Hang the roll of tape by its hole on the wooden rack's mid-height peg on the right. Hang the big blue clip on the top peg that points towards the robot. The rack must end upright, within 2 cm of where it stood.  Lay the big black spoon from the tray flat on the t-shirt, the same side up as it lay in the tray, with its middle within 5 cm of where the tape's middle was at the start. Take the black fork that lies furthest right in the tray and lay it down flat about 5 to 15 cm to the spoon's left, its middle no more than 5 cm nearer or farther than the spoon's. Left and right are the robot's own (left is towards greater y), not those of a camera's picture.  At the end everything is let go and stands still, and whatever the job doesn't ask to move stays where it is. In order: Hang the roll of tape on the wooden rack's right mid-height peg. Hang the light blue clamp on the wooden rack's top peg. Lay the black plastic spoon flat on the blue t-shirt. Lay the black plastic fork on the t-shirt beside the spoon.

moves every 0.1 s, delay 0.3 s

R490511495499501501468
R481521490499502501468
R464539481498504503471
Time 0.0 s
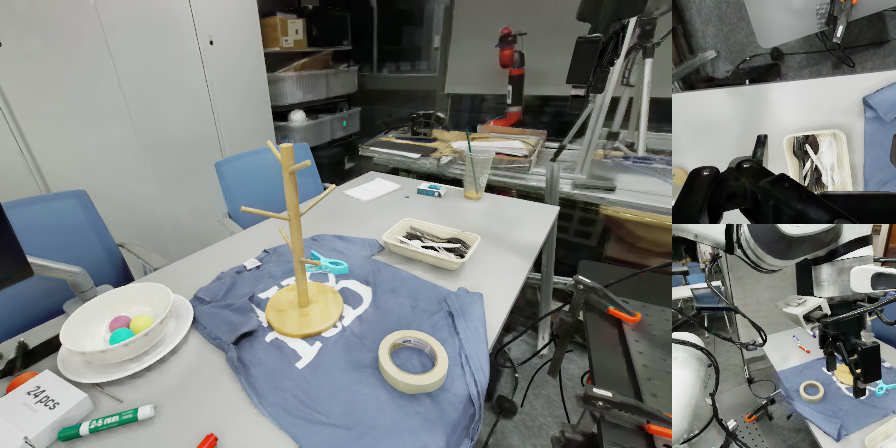C526 R597521386513598515427519434089e666440285

R450553474497506503481
R443562470497507504491
R441565469496508503500
R441566470496509503500
R441566471495509503500
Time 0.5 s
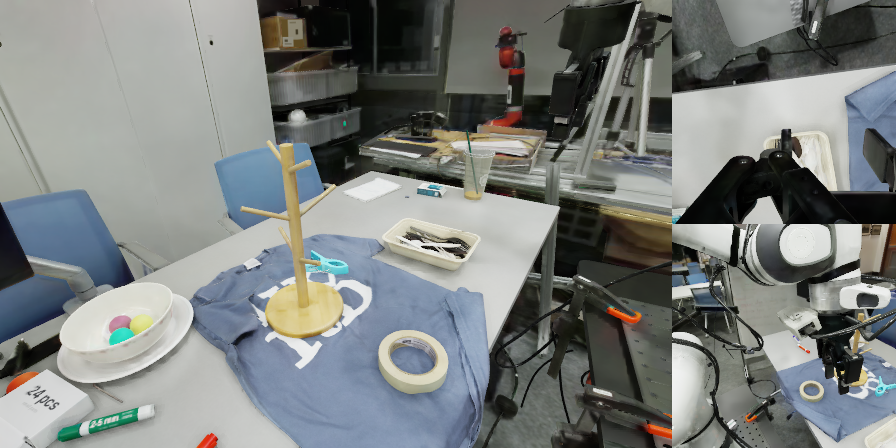C526 R586534379510599513425516436057e661436290

R440566471495509503500
R439567471495509503500
R439567471495509503500
R437567471495509503500
R436568472495509503500
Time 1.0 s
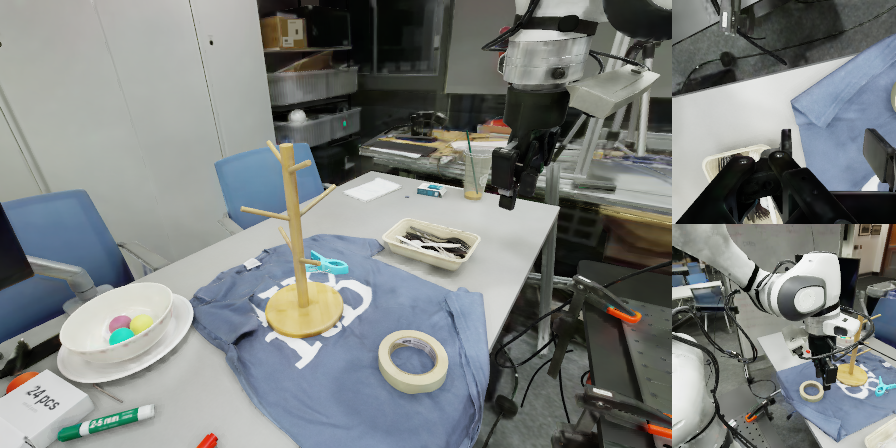C526 R565558367506600508419509442057e644430305

R435569472495509504500
R443566476495508503500
R451563481495506502500
R466551490497504501500
R476540497499503501500
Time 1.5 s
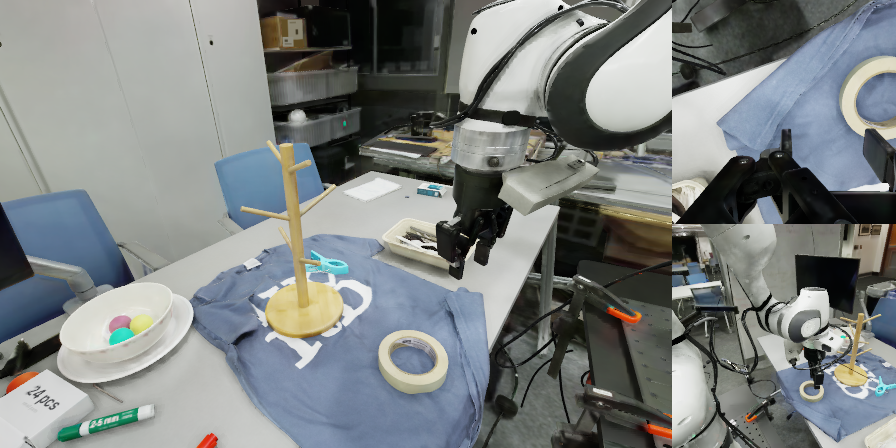C526 R545581355501600503414502449057e618431321

R485524502
R490511504
R492503505
R493499505
R494498504
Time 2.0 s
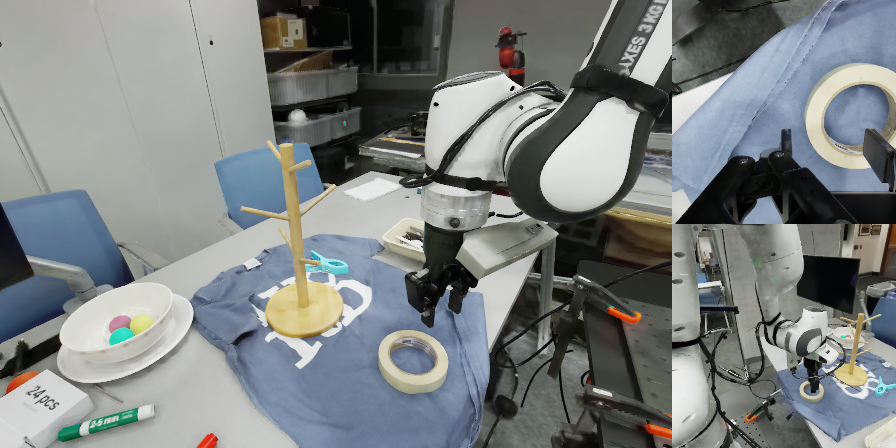C526 R538596351501600499412500452057e601437330

R496499504
R497499503
R498500502
hold
hold
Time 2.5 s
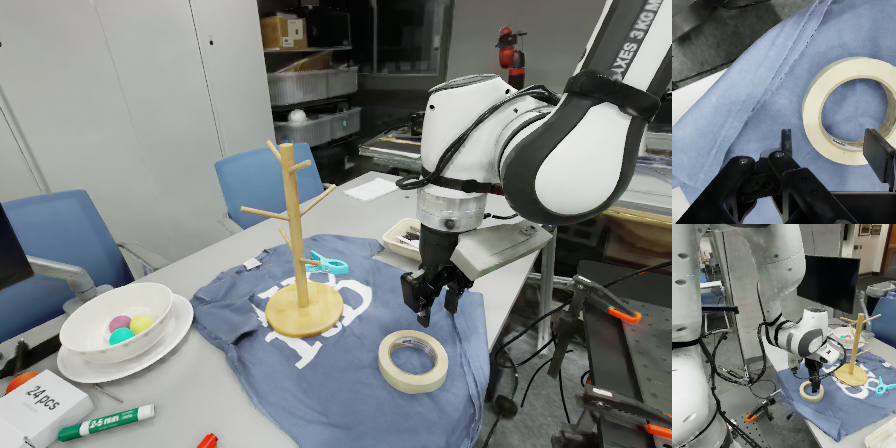C526 R536595352500600500412500452057e600438331

hold
hold
R501511501
R502521501
R502535501
R502546501
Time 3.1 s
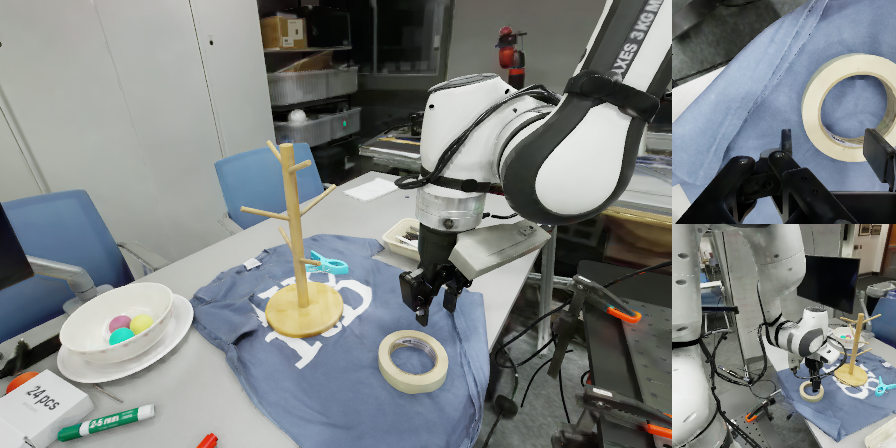C526 R536595352500600501412500452057e599439332

R500547501
R499543501
R497533501
R496523501
R496512501
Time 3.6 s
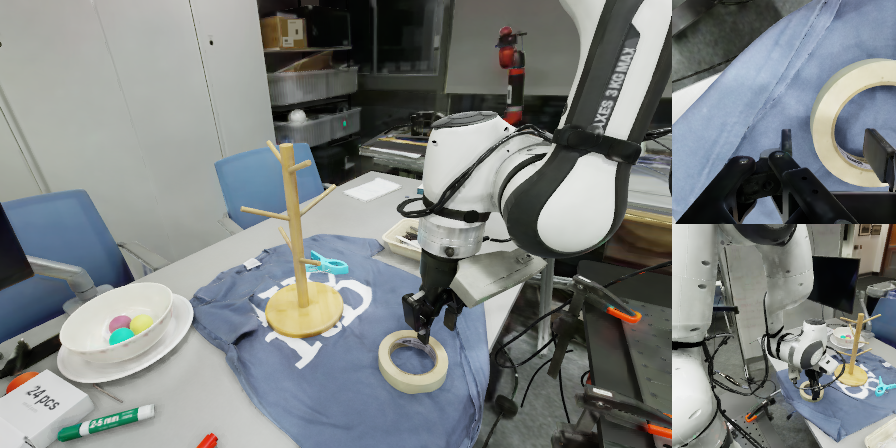C526 R538609353500600500412500452057e591445335

R497504501
R498500501
R499498501
R500498501
hold
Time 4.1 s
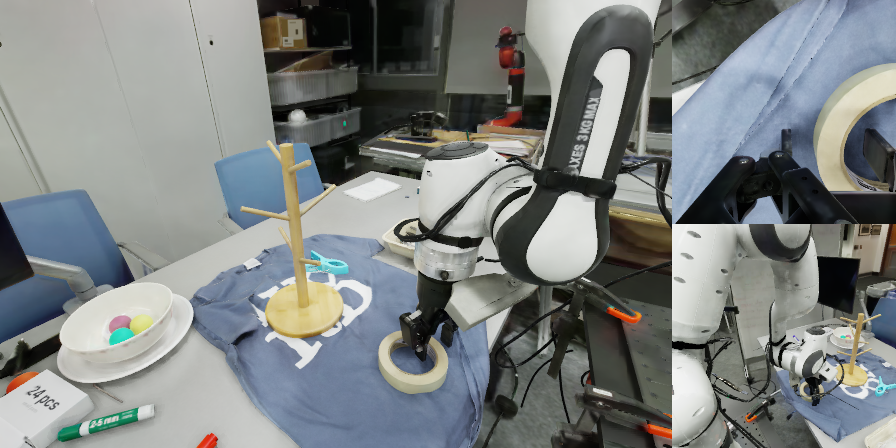C526 R537615353500600500412500452057e584451338

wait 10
R500499500500500500460
R501499500500500500460
R501499500500500499460
R501500499500500499460
R501500499500500499467
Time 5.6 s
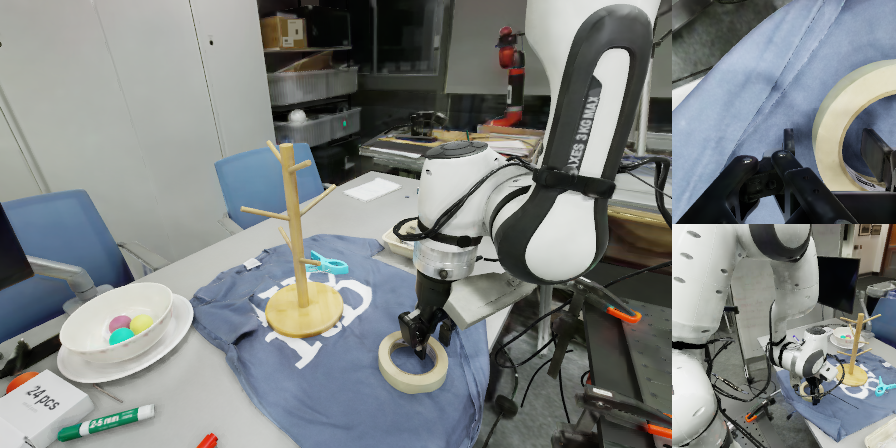C526 R536615353500600500412500452043e584451338

R501500499500500499477
R501500499500500499479
R501500499500500499479
R501500499500500499479
hold
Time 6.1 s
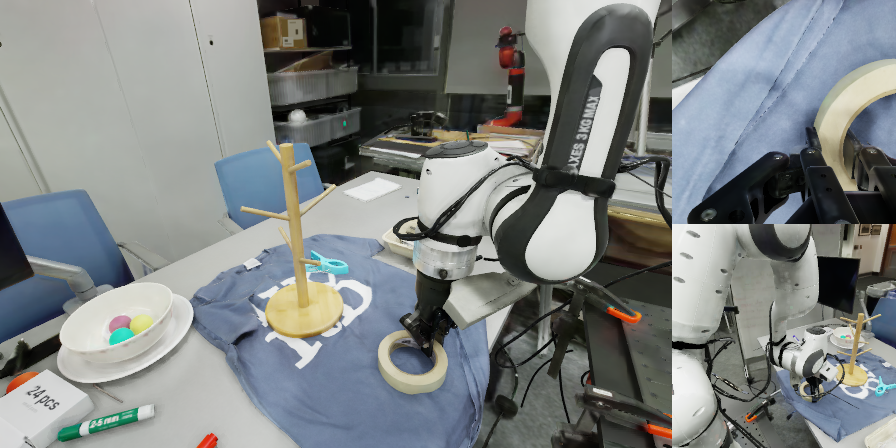C526 R536615353500600500412500453022e584450337

hold
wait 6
R500485502
R500471502499500501490
R498446511497500506490
R497425518494500511490
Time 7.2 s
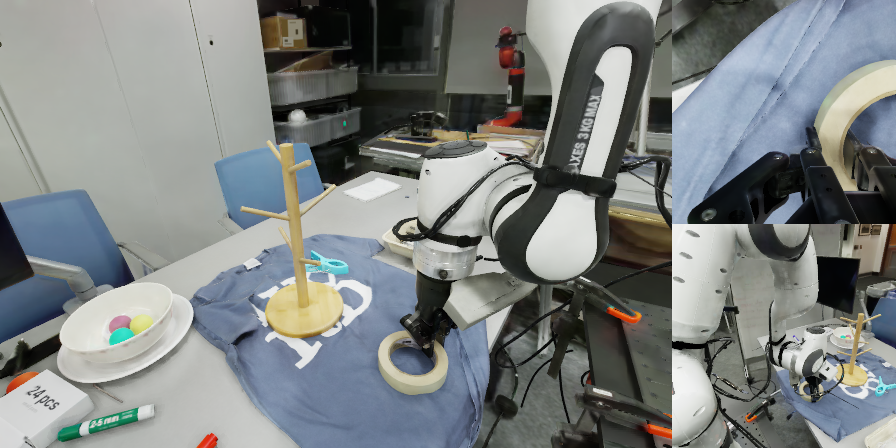C526 R537614353501600500412501453021e587448337

R499421528492500515490
R505434530494499514490
R507441534494498516490
R506459524495498513490
R501456528493498516490
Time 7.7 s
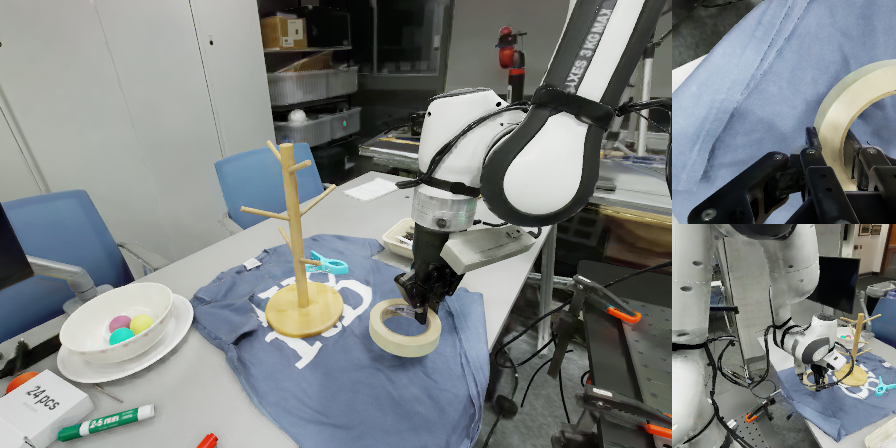C526 R533593359490599493412487455021e602440338

R499464523495498514490
R495452533493498519490
R487443544491499524490
R480435555488499530490
R472439563487500534490
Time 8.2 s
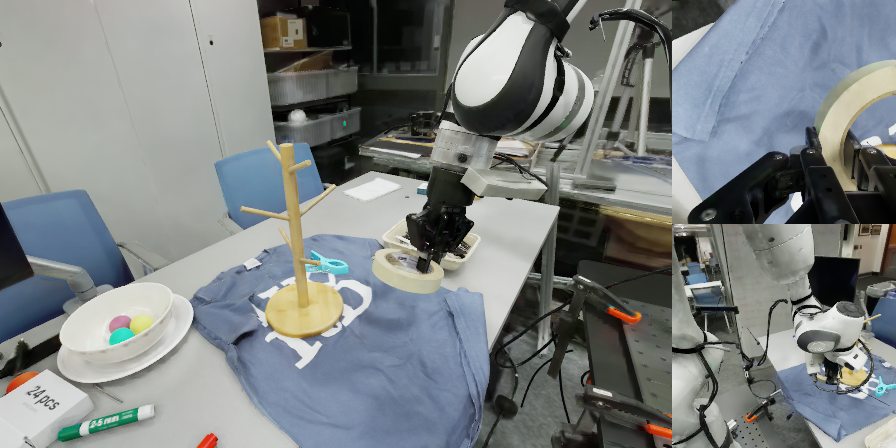C526 R535577369471594481416465457021e616433334

R467447566486500536490
R461464565485501537490
R455479565483501538490
R446494560482502538490
R439504557482502537490
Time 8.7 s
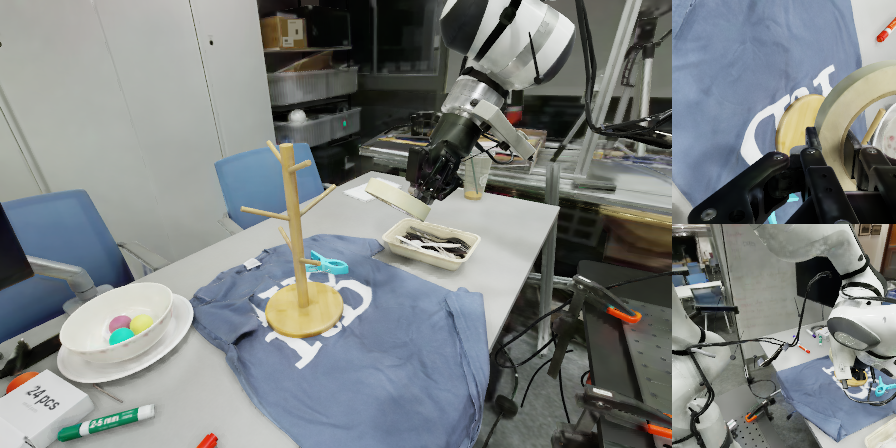C526 R529557386443575466434434465021e622434338

R438515539487503529490
R439522522492504520490
R444526507496504513490
R447526498499504507490
R453527498501504504490
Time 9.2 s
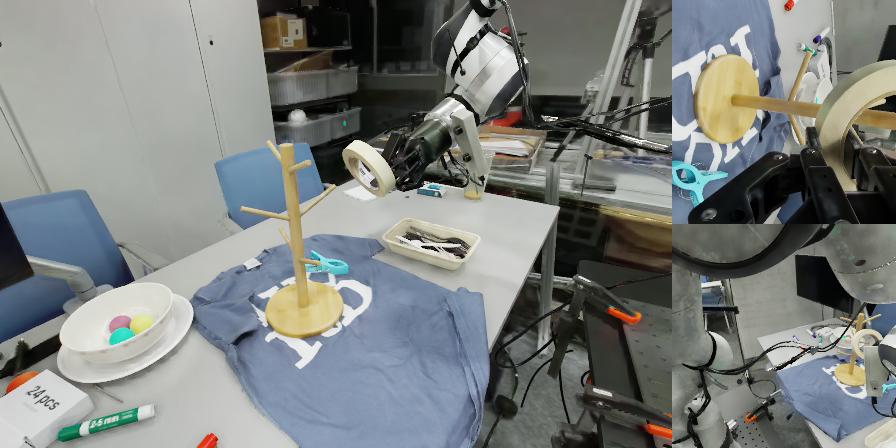C526 R513558398422543454462410480021e624447363

R458529499502505503490
R465531503502505503490
R471533506502506503490
R477531509502506502490
R481529511502506502490
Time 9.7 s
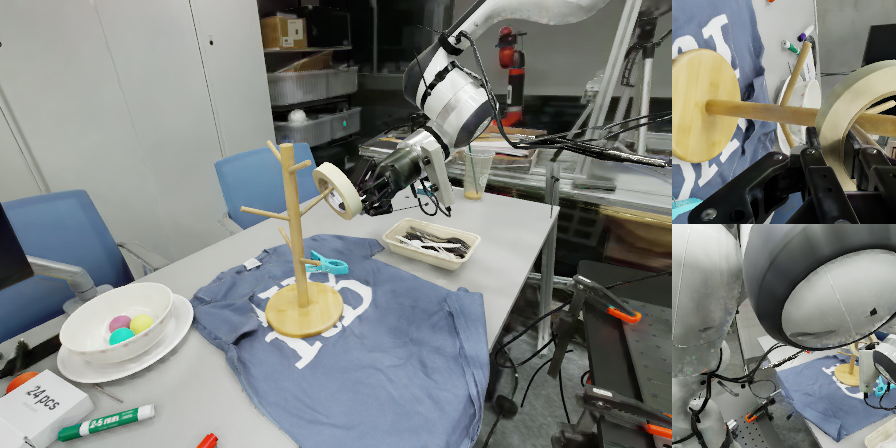C526 R498568391421538452466408482021e619458375

R485523513502506502490
R488518514502505502490
R490514514502505501490
R492511514502505501490
R493509513502505501490
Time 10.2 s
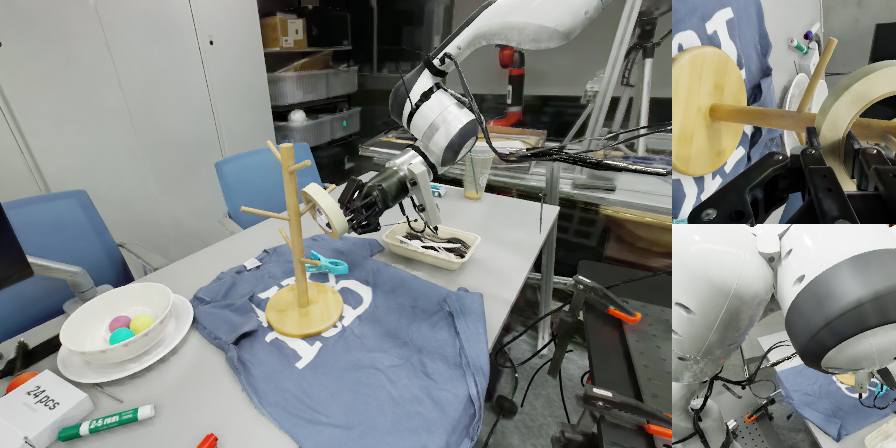C526 R494574390421537452467407483021e616464378

R494509513502505501490
R495509513502505500490
R495509513502505500490
R495508510502504500490
R496505506501503501490
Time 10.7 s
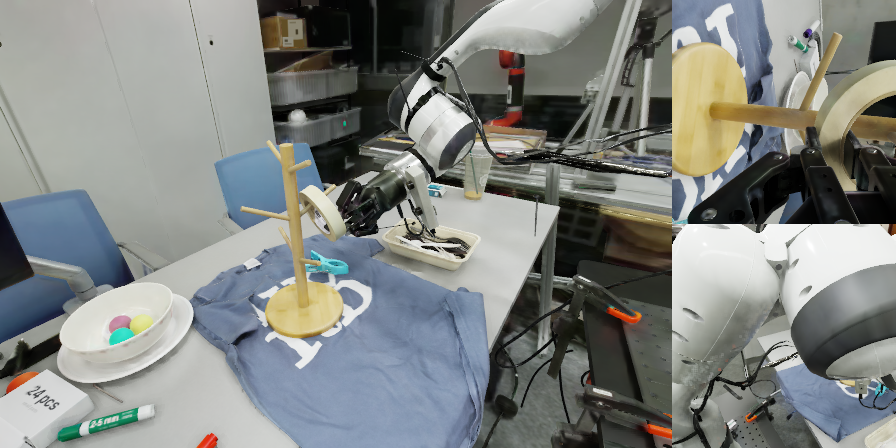C526 R493575391420537452467407483021e615466379

R498503503
hold
hold
hold
R501498500
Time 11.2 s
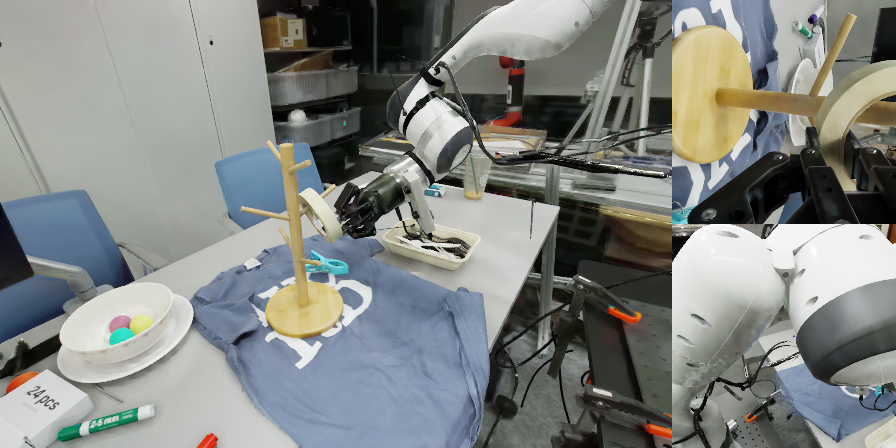C526 R492577393418537456467407483021e615467380

R501498499
R501498499
R501498499
R501498499
R501498499
R501498499
R501498499
R501498499
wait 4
R502499500500500499533
R502500499500500499533
R502500499500500499533
R502501499500500499524
R502501499500500499514
